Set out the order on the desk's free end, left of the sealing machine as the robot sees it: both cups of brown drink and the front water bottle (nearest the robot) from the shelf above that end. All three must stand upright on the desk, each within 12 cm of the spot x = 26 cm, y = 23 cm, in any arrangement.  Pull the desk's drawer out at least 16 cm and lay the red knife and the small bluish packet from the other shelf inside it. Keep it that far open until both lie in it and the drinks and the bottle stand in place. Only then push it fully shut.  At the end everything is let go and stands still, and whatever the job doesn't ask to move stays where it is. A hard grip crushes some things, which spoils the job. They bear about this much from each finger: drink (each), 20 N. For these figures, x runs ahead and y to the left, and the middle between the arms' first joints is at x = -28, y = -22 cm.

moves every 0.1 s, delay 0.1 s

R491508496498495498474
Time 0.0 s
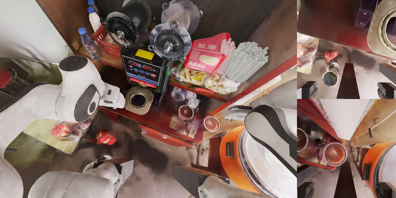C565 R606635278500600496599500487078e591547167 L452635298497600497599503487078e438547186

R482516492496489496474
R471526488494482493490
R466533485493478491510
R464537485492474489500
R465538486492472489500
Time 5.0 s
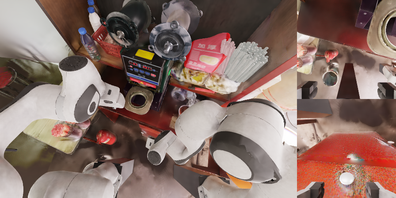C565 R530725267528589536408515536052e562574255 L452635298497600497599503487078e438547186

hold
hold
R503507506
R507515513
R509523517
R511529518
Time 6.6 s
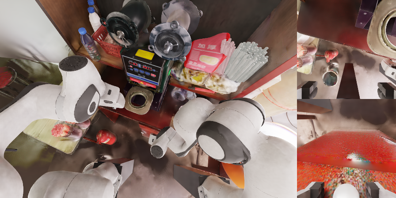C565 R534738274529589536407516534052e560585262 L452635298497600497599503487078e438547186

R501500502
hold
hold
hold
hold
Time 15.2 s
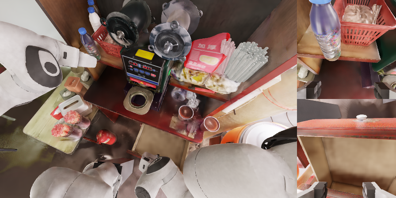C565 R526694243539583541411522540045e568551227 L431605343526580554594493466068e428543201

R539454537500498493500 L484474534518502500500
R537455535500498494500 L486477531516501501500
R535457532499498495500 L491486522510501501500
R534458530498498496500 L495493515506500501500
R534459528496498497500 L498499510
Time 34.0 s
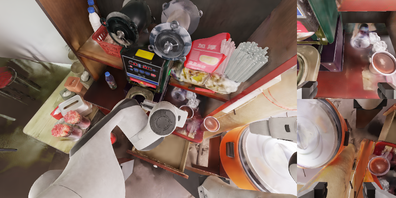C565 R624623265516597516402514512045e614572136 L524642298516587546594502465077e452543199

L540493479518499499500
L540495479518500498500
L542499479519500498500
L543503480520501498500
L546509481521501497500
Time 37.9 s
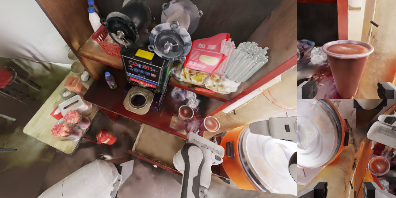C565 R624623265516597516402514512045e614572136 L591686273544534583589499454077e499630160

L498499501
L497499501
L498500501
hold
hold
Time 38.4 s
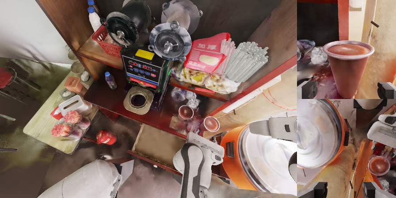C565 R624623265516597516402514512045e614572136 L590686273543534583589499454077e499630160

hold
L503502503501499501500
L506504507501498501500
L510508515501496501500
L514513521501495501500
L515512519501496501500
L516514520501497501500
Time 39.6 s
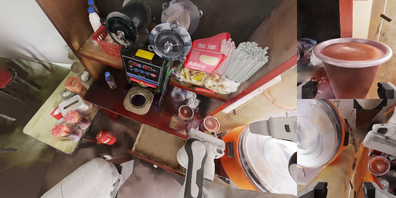C565 R624623265516597516402514512045e614572136 L593689280537535586592501460077e504631166

L510512511
L509512511
L509512511501498499500
L509512510
L508511508
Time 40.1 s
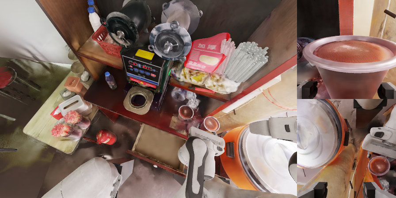C565 R624623265516597516402514512045e614572136 L595691284536535587592501462077e506633169

L507510506
L506509505
L505509504
L505508504
L505507503
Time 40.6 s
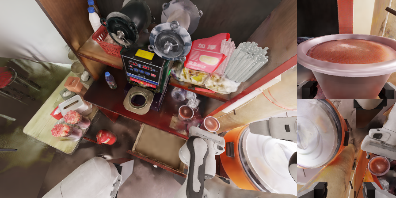C565 R624623265516597516402514512045e614572136 L596692285535535587593502462077e507634170

L503505503
L502503502
hold
hold
L500497499
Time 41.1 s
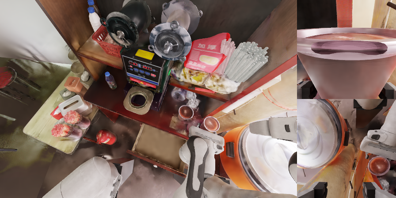C565 R624623265516597516402514512045e614572136 L597695286535534587593501463077e507637171

L500496499
L500497499
hold
hold
hold
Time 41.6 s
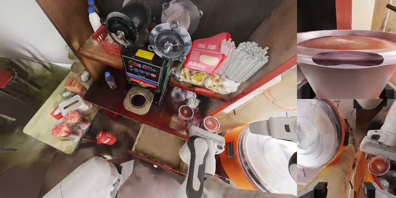C565 R624623265516597516402514512045e614572136 L597694286535534587593501463077e507637171

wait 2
L499500499500499500495
L499500499500499500495
L499500499500500500495
L500500499500500500495
L499500499500500500495
hold
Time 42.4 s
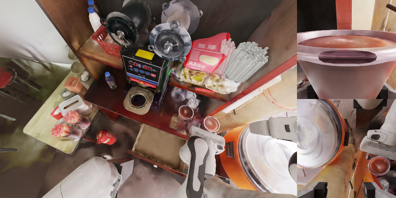C565 R624623265516597516402514512045e614572136 L597694286535534588593501463066e507637171

hold
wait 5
L499500500500500500495
L499500500500500500495
L499500500500500500495
L499500500500500500508
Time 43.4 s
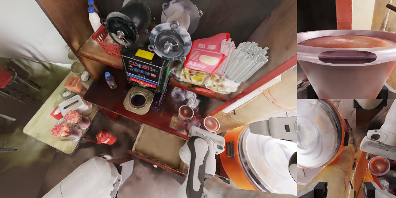C565 R624623265516597516402514512045e614572136 L597694286535534588593501463066e507637171

hold
L499489500
L499478500
L494461499
L489446498500501500500
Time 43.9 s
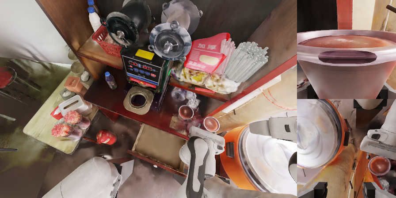C565 R624623265516597516402514512045e614572136 L597693285534533588593500463066e506635170

L479430497500503501500
L470422497500504502500
L461417498499505503500
L455417499498505503500
L451418499498506503500
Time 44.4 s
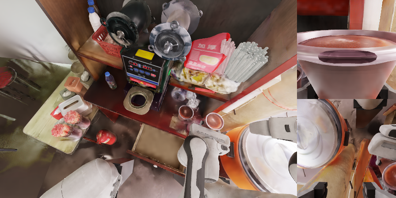C565 R624623265516597516402514512045e614572136 L589669285536531588593499462066e503621164

L449420500497506503500
L448422500497507503500
L448424500497507503500
L448426501497508503500
L447427501497509503500
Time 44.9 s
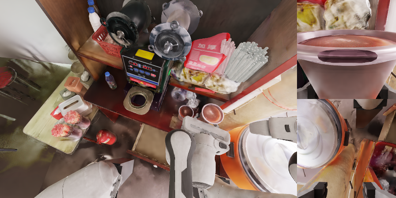C565 R624623265516597516402514512045e614572136 L571639286539530587591500459066e493596160

L448431503497509502500
L448434504497509502500
L452441505497510502500
L455445506498510502500
L460449507498510501500
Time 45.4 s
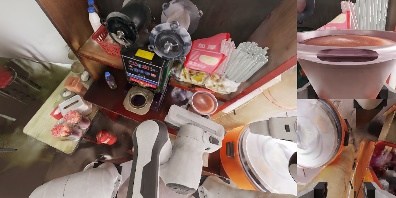C565 R624623265516597516402514512045e614572136 L551614288543533584589500455066e474573162

L463451508500509501500
L466453508501509501500
L467454509502508501500
L468455510502507501500
L467455511502506501500
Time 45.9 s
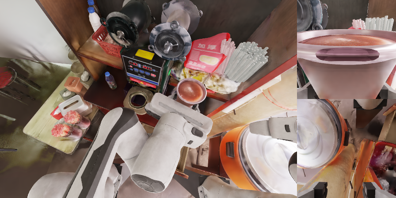C565 R624623265516597516402514512045e614572136 L535599290549535580586499449065e452558168

L466455511503506501500
L465455512504505501500
L463456513504505501500
L460457513505505500500
L455459515505505500500
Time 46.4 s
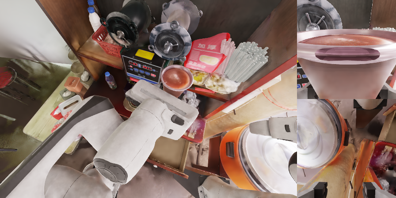C565 R624623265516597516402514512045e614572136 L522588295552537577583498444065e431553175

L451461517506504500500
L446466521506503500500
L443470525506503500500
L441476527506503500500
L440481528506504500500
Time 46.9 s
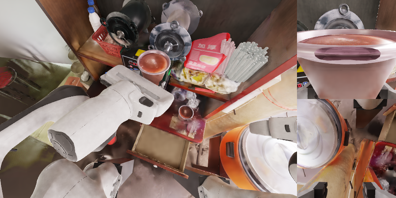C565 R624623265516597516402514512045e614572136 L507582303555538575581497442065e413554181

L439489528507504500500
L438494527507505500500
L437502526507505499500e443535516
L437507524506505499500
L438515522506505499500
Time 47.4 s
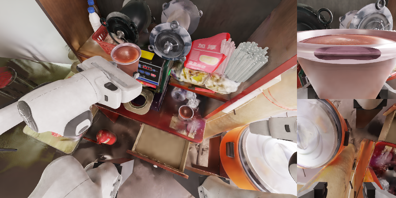C565 R624623265516597516402514512045e614572136 L484587315558538572578498438065e394561191

L439520522507505499500
L442527520507505498500
L445534519507505498500
L451541519507505498500
L456545520507505498500
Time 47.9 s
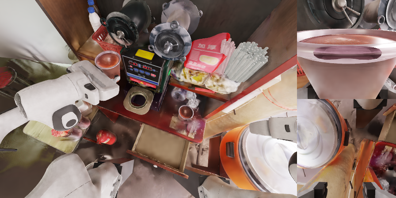C565 R624623265516597516402514512045e614572136 L464605324562539568575497434065e378574198

L461549522507504498500
L464552526508504498500
L466555531508503498500e469554533
L467557534509501498500
L469560536509500498500
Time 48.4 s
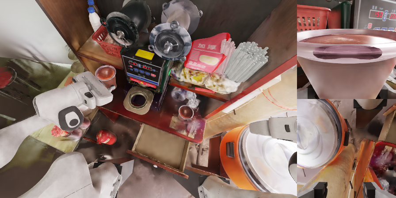C565 R624623265516597516402514512045e614572136 L454632329567540563569496428065e368589207

L470563536509498498500e479559538
L473563535509497498500
L474564534509496498500
L478560532509495498500
L480557530509494498500
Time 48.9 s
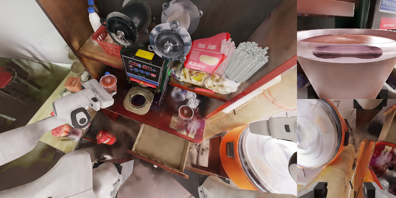C565 R624623265516597516402514512045e614572136 L447661337568540562568496427065e362605221

L483551527509493498500
L484546524509493499500
L485539521509494499500e500545516
L485534519509494500500e500544509
L485523517509494499500
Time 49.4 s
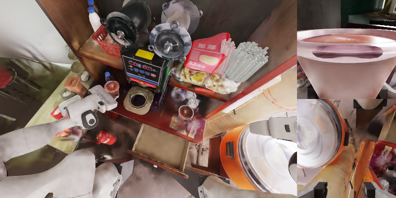C565 R624623265516597516402514512045e614572136 L446683342566539564570496429065e361618233

L485516514509494499500
L486510513508494499500
L485507512507494499500
L485505512507495500500
L486505511507495500500
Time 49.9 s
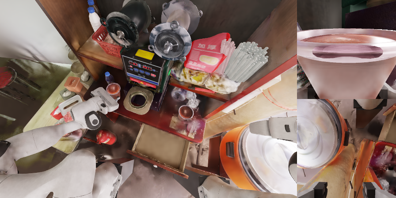C565 R624623265516597516402514512045e614572136 L446690343566537565571497430065e361626233

L486505511507495500500
L486505510506495500500
L487504510506495500500
L487503510506496500500
L487501510506496501500
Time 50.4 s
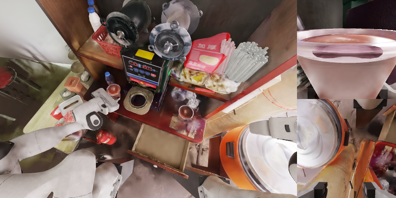C565 R624623265516597516402514512045e614572136 L446694343566537566571496430065e362630233

L487500510506496501500e501514496
L486499509506496501500
L486498509506496501500
L486498509505496500500
L486498508505496500500
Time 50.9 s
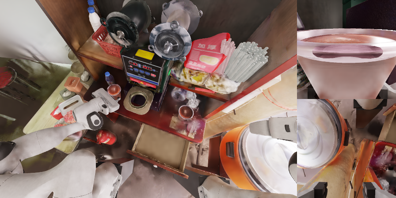C565 R624623265516597516402514512045e614572136 L446694343566536566571497430065e362631233

L487497507504496500500e500508496
L489497505503496500500e500506497
L494497503503498500500
L499497501
L502497499e500500501
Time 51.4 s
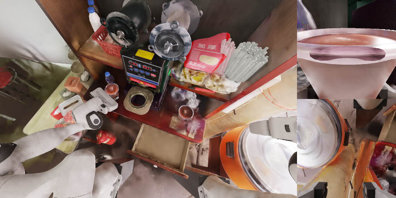C565 R624623265516597516402514512045e614572136 L442695346563534570574501433065e362634232

L502497499
L502498499
hold
L500502499
L500502499
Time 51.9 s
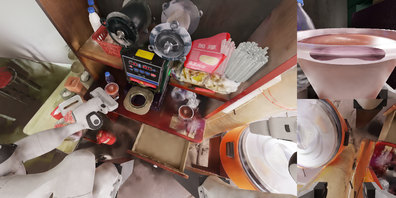C565 R624623265516597516402514512045e614572136 L442693346563532570574501433065e362635231

L500502499
hold
hold
hold
hold
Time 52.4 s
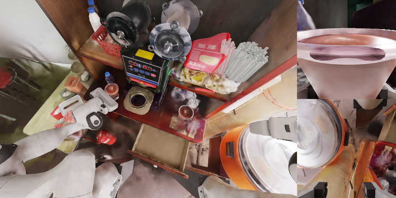C565 R624623265516597516402514512045e614572136 L442694345563533570574501433065e362635231

hold
hold
hold
hold
hold
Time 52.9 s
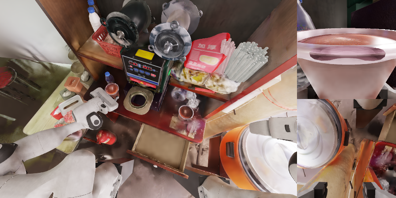C565 R624623265516597516402514512045e614572136 L442694346564533570574501432065e362635232

hold
hold
hold
hold
L501500499500500500514
L501500499500500500513
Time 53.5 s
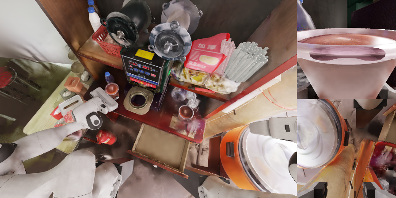C565 R624623265516597516402514512045e614572136 L442694346563533570574501433068e362634232

L501501499499500500507
L501502498
L500503498
L499503498
L499503498
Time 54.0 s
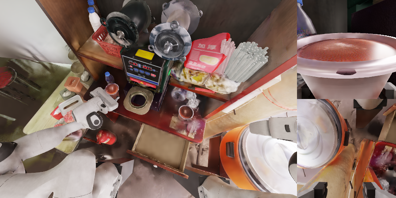C565 R624623265516597516402514512045e614572136 L443693346563533570574501433078e362633233

L500503499
L492499490
L484496481
L475489471
L469483464
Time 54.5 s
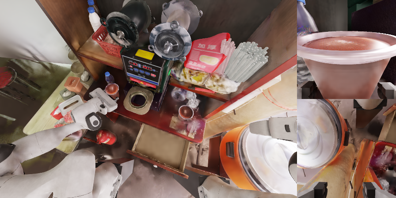C565 R624623265516597516402514512045e614572136 L440694343563534570574500433078e362633229

L471465467500500500500
L477449473500501500500
L493433482498502501500
L504425487495503503500e501426483
L515423489491503505500e504402501
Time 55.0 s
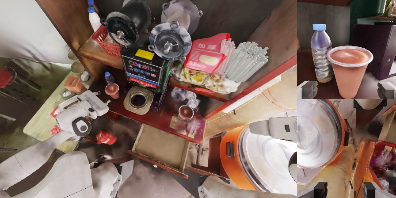C565 R624623265516597516402514512045e614572136 L431682334562535570576498435078e361631206

L521425489488503507500
L524430488487501509500
L525435488487499510500
L525443489487496511500
L524448490489494511500
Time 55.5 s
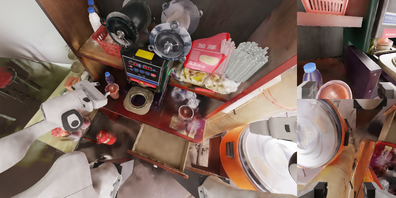C565 R624623265516597516402514512045e614572136 L439652333563542566574494433078e363600208

L524455491490493511500
L523459493492492510500
L523464495494491509500
L523466497495490508500
L524469498496490507500
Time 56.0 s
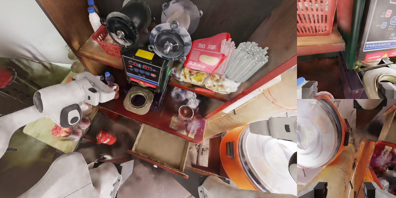C565 R624623265516597516402514512045e614572136 L454631330554555563579494438078e380569208

L525470499498490506500
L526473499499490505500
L526474499500490505500
L526477498500491504500
L526478497500491503500e546477487
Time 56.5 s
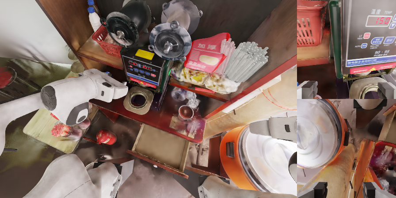C565 R624623265516597516402514512045e614572136 L468621328544562565584496446078e399554206

L526479496501491502500
L526478495502491502500
L527479494502492501500
L527480493502492501500
L527482491502492501500
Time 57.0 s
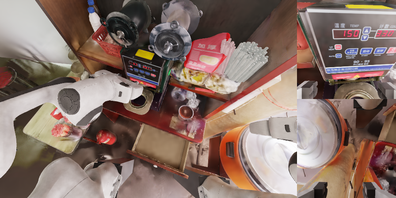C565 R624623265516597516402514512045e614572136 L482617323537564567589497454078e415546202

L527483490503492501500
L527485489503491502500
L526486488503491502500
L526488487504491503500
L525490486504490503500
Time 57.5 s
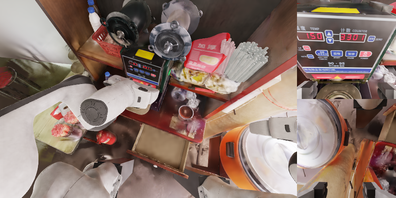C565 R624623265516597516402514512045e614572136 L496615317532564569592496461078e428544196

L524492485505490504500
L523492485506490504500e531509468
L522493484507490505500e532512467
L522494485508490505500
L522496486510491506500
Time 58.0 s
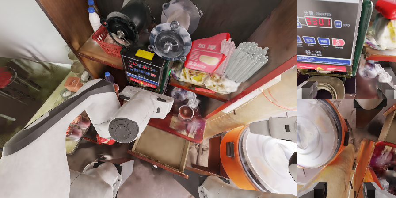C565 R624623265516597516402514512045e614572136 L509620308526565571595496469078e441545190

L522498487511491506500
L522501489512491506500
L523502490512491506500
L523505491513491506500
L525507492514492506500
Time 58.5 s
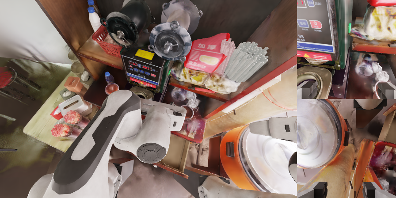C565 R624623265516597516402514512045e614572136 L520627299519563576597499476078e454550181

L526510494515492506500
L527512495515492506500e547537468
L528516497516492505500e549542469
L530519497516492504500
L533525499517493504500
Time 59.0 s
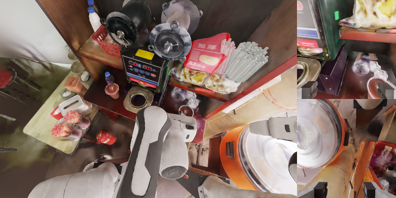C565 R624623265516597516402514512045e614572136 L531638292513557581599501483078e468559172

L535530501518493504500
L538538503520494503500
L540544505520494502500
L539547507521495502500
L537549510520495502500
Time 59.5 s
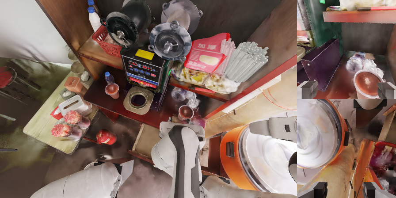C565 R624623265516597516402514512045e614572136 L545654286509547588599501489078e483576165

L533548512519496502500
L531547514518497501500e535586489
L527544516516498501500e530581492
L523542517515498501500
L518539517514498502500
